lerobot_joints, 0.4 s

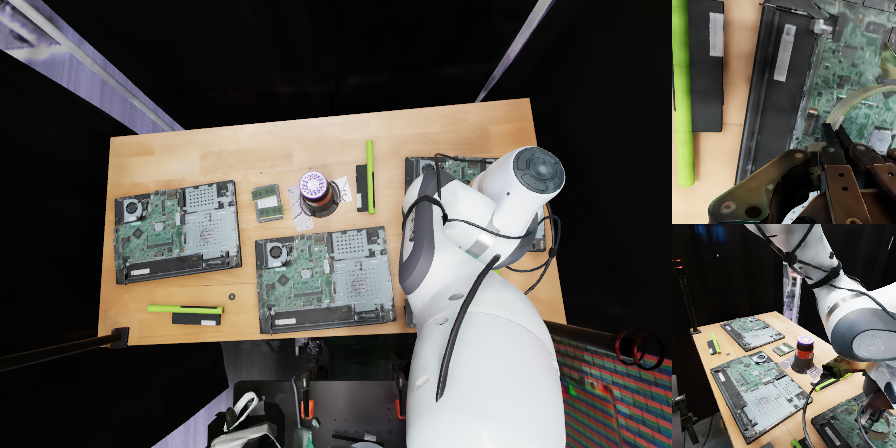R joints 3 30 -17 -112 17 141 47, 599 -146 89, 1 2 -100, 96 29 1, 4. Camera 424 58 861, 16 10 -98, 13 -99 -8
{"j1.pos": 2.9, "j2.pos": 29.6, "j3.pos": -17.4, "j4.pos": -112.3, "j5.pos": 16.6, "j6.pos": 140.8, "j7.pos": 47.3, "grip.pos": 5}

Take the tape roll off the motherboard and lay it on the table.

{"j1.pos": 7.5, "j2.pos": 30.9, "j3.pos": -16.1, "j4.pos": -106.0, "j5.pos": 12.5, "j6.pos": 136.1, "j7.pos": 47.5, "grip.pos": 0}
